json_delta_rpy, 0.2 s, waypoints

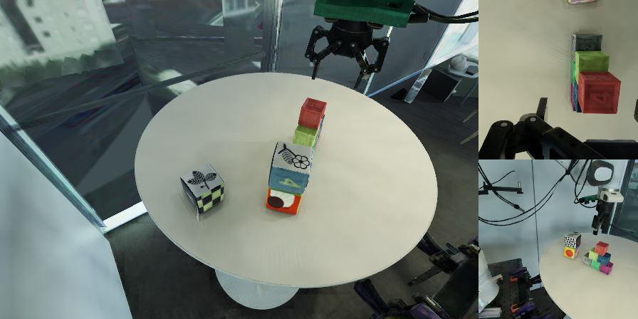R 604 -7 245, 0 3 -100, 87 48 2, 87. Camera 316 435 504, 58 -37 -72, -55 -84 -1

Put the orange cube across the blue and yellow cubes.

{"arm": {"position": {"x": -1.2, "y": -5.5, "z": 0.0}, "rotation": {"roll": -1.8, "pitch": 0.7, "yaw": -0.3}, "grip": 1.00}}
